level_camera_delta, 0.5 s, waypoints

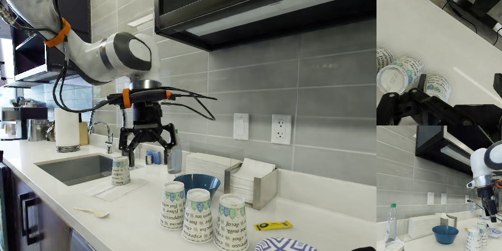R -100 152 538, 8 97 -23, -99 10 10, 84. Camera 341, 0 9 100, 100 -1 0

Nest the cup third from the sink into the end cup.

R600500500514428514500
